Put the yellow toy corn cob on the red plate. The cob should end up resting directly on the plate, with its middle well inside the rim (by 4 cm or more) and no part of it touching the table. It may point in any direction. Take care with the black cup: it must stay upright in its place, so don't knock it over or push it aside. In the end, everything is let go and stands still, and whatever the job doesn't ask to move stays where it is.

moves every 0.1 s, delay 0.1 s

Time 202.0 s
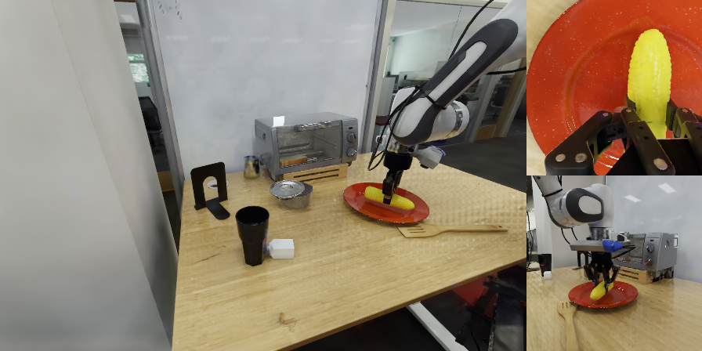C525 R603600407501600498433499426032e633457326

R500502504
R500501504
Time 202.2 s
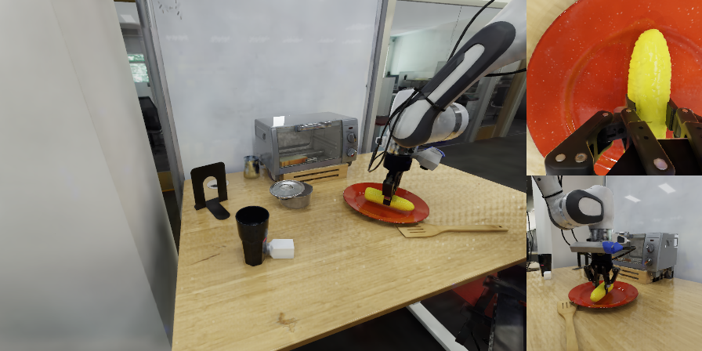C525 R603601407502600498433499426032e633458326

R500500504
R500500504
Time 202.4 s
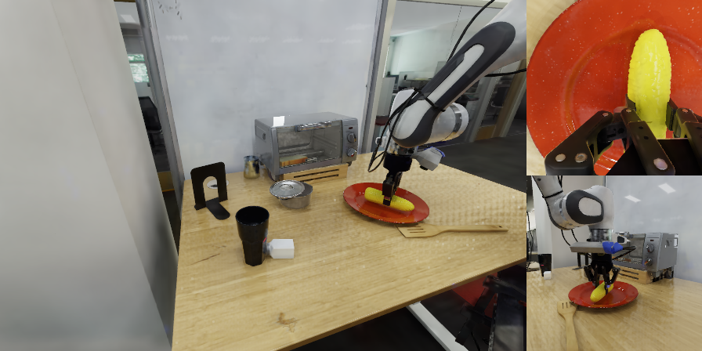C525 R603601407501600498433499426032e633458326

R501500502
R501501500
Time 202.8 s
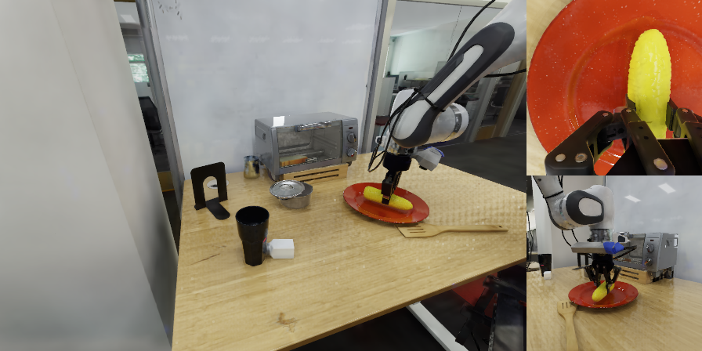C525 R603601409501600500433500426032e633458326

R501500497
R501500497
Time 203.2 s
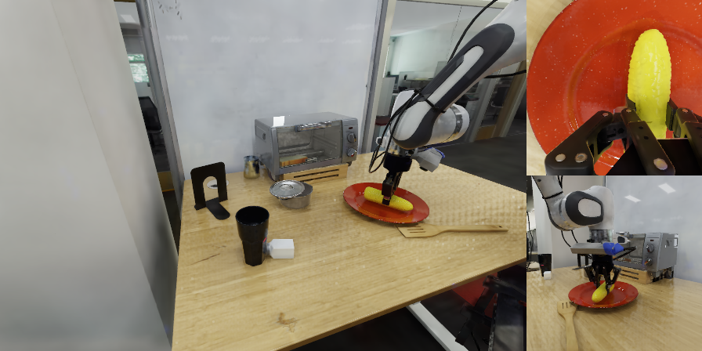C525 R603601408501600500433500426032e633458326

hold
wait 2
R500498500500500500540
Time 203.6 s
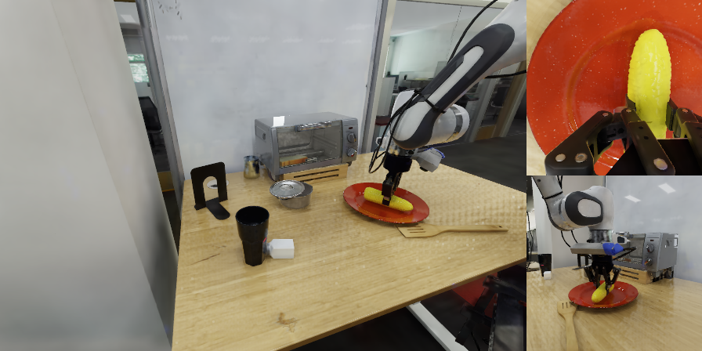C525 R603602408501600500433500426032e633458326

R500498500500500500540
R500498500500500500540
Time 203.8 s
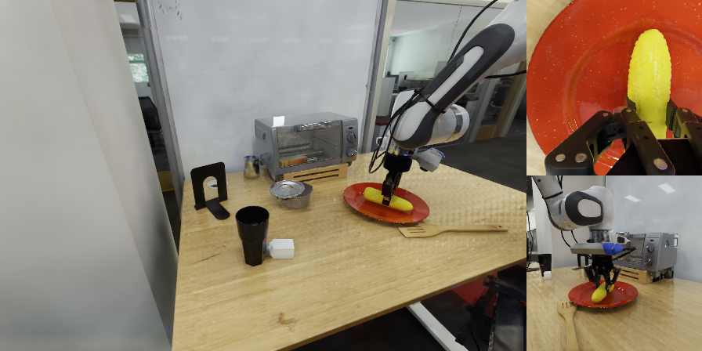C525 R603602408501600500433500426036e633458326

R500498500500500500540
R500499499500500500537
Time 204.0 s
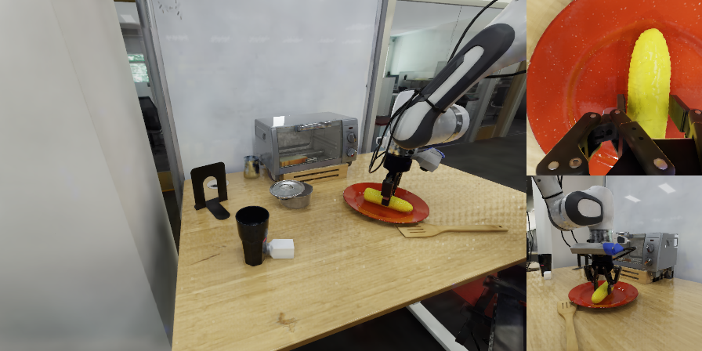C525 R603601408500600500433500426060e633458326

R500499499499500500528
R501500499499500500518
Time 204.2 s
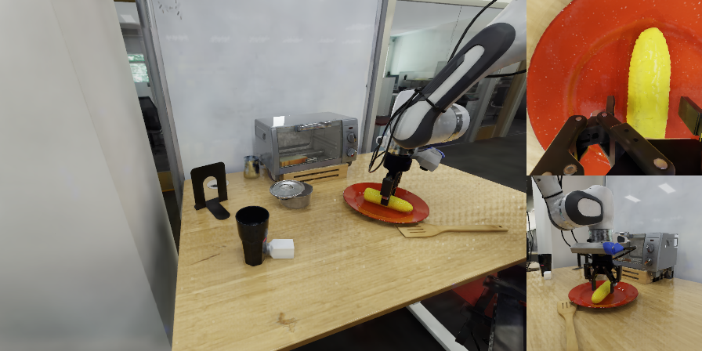C525 R603601409500600500433500426075e633458326

R501500499499500500508
hold
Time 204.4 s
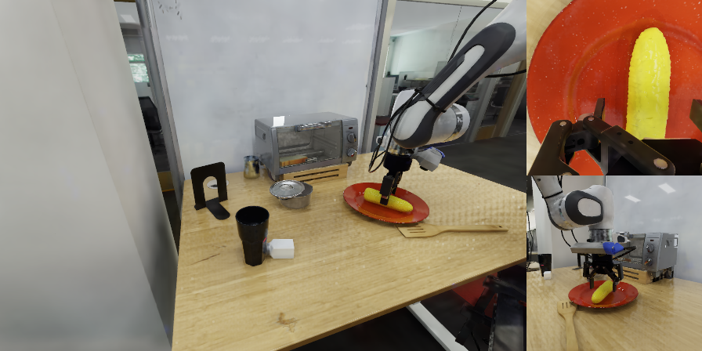C525 R603601409500600500433500426088e633458326

hold
hold
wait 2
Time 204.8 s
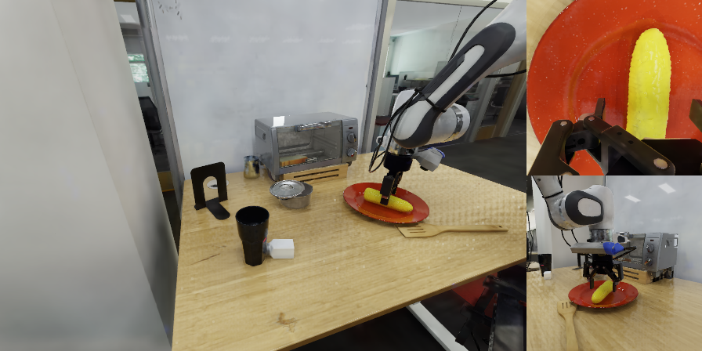C525 R603601408500600500433500426088e633458326

hold
hold
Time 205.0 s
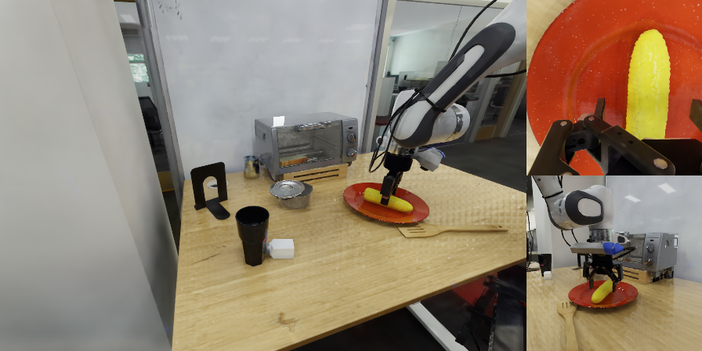C525 R603601408500600499433500426088e633458326

R500487500
R500475500
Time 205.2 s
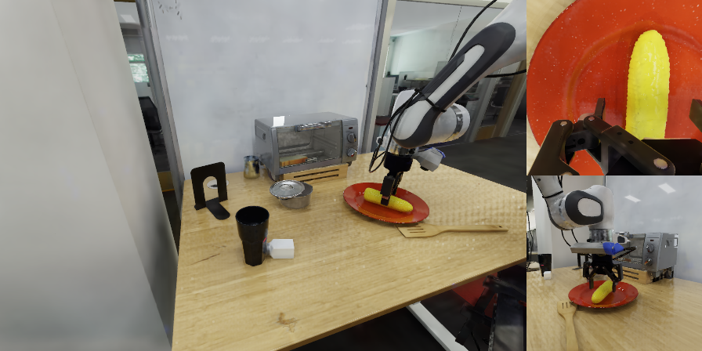C525 R603601408500600499433500426088e633457326

R500456501
R500441502
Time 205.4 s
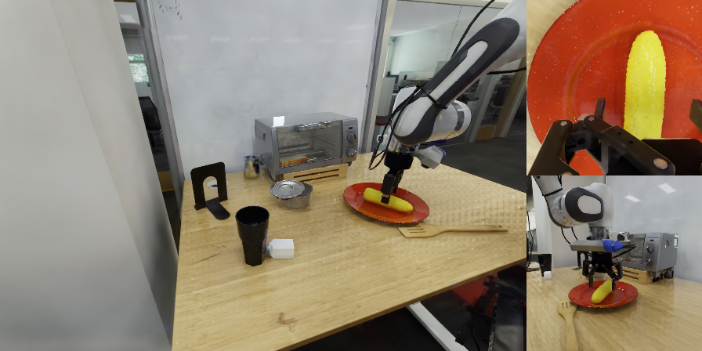C525 R603598408500600499433499426088e634456324

R502440503
R504445503
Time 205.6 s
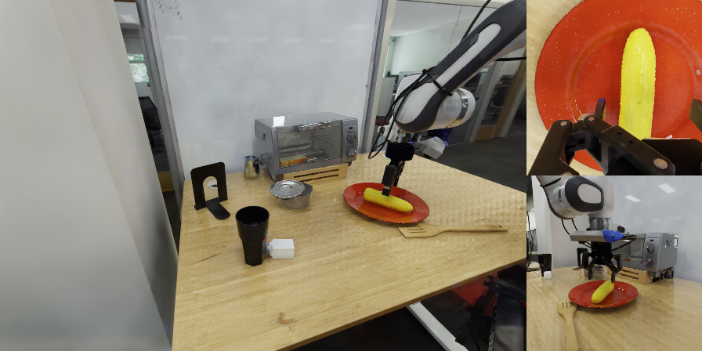C525 R602587408498600498434497425088e638453319

R506465502
R506483502502501497500
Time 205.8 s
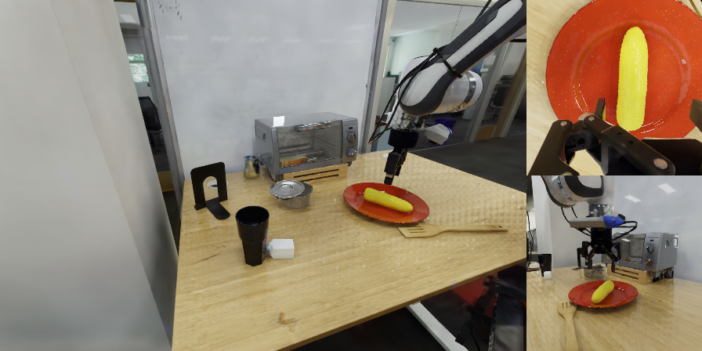C525 R602581408498600498434497425088e640452315

R506497503501502497500
R505504503501502497500
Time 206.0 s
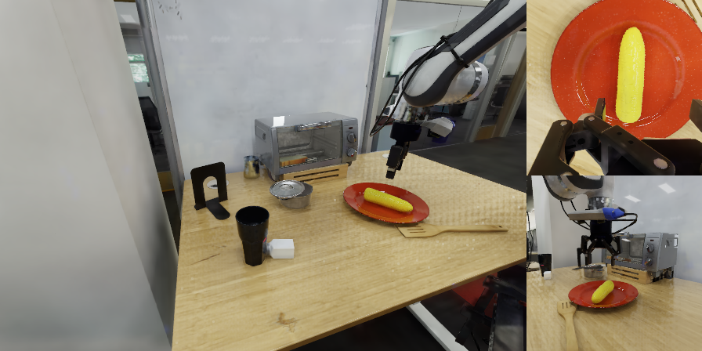C525 R602577407497600499434497425088e641451313

R505505503501502497500
R505505503501502497500
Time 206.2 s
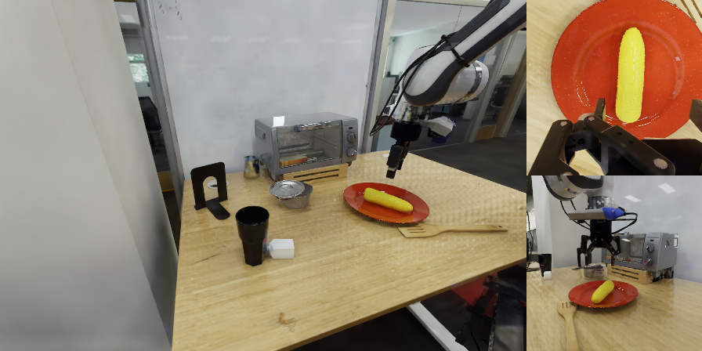C525 R602577407497600499434497425088e642451313

R504505503501502497500
R502504503
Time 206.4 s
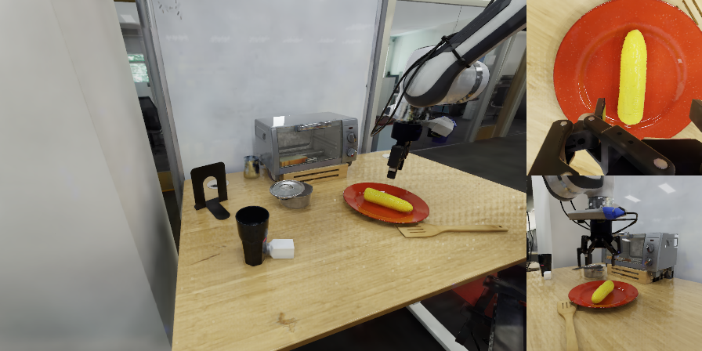C525 R603578408499600499434498425088e642451313

R499503503
R498502503
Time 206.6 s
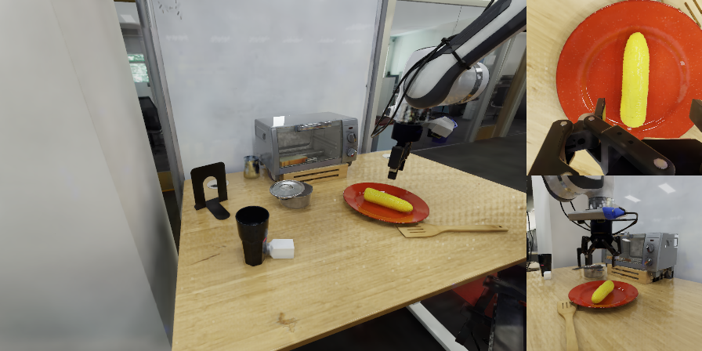C525 R604578408500600499433499426088e641451313

R497501503
R498500504
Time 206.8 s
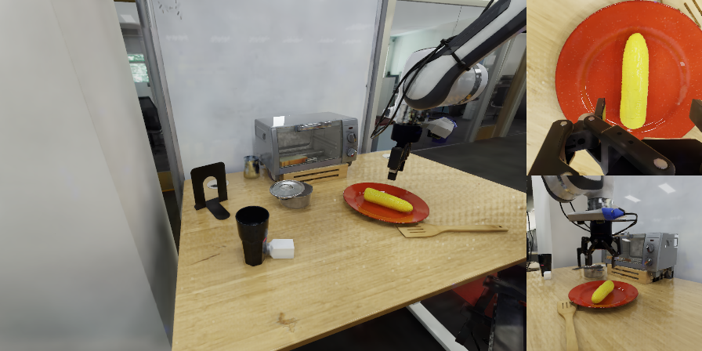C525 R603579407500600499433499426088e641451314

R499499504
R499499503
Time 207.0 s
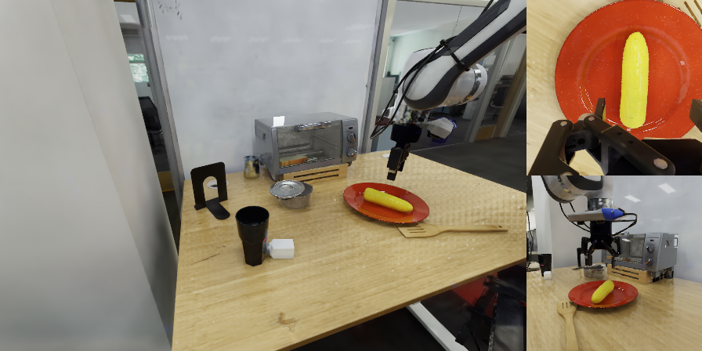C525 R603579408500600499433500426088e641451314

R499499503
R499500502
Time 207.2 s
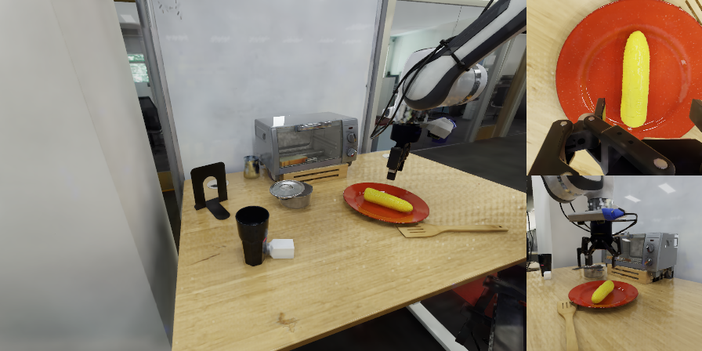C525 R603579408500600500433500426088e641451314

hold
hold
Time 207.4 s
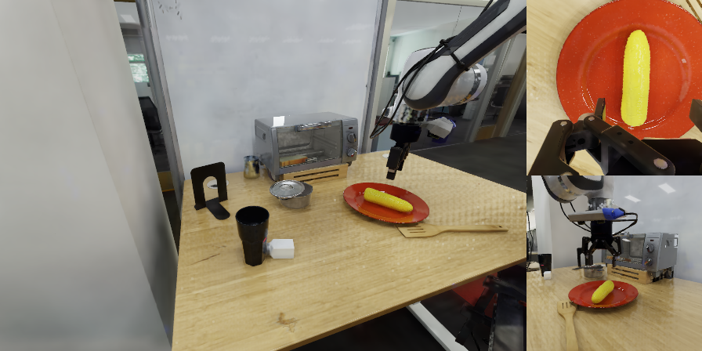C525 R603578408500600500433500426088e641451314

hold
hold
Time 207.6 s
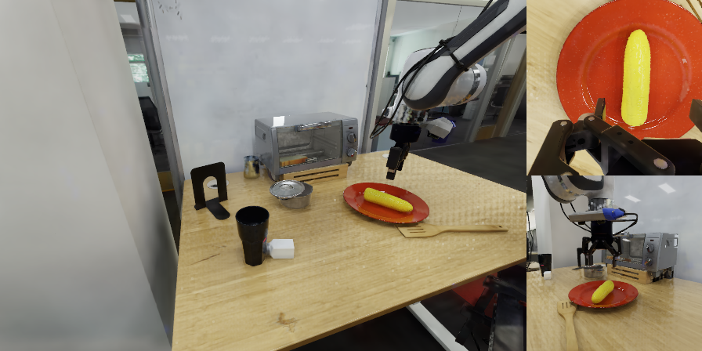C525 R603579408500600500433500426088e641451314

hold
hold
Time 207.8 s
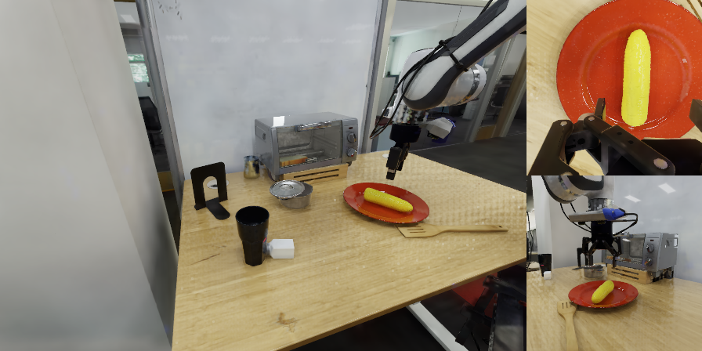C525 R603579408500600500433500426088e641451314

hold
hold
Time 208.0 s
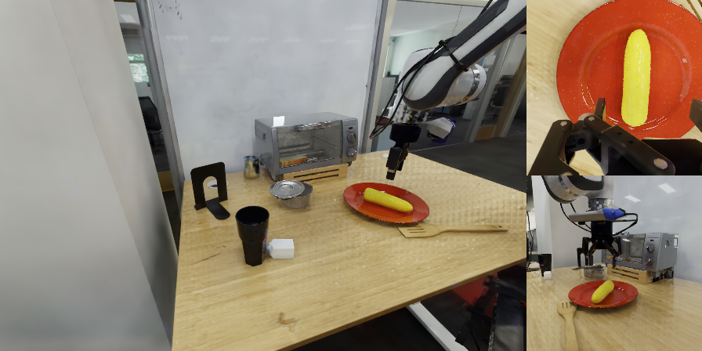C525 R603579408500600500433500426088e641451314

hold
hold
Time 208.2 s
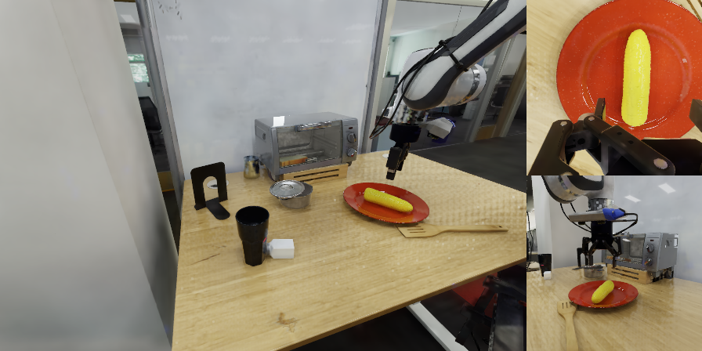C525 R603579408500600500433500426088e641451314

hold
hold
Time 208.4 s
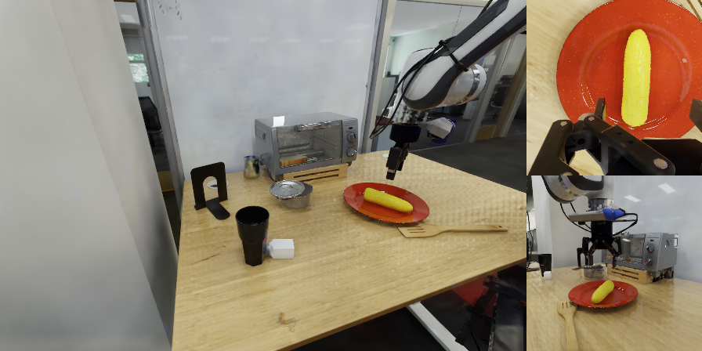C525 R603579408500600500433500426088e641451314

hold
hold
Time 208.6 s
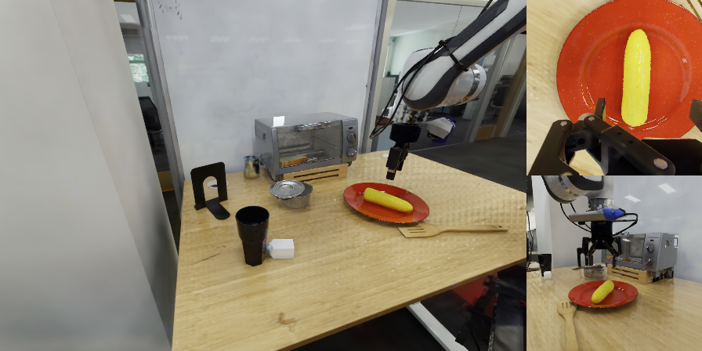C525 R603579408500600500433500426088e641451314

done
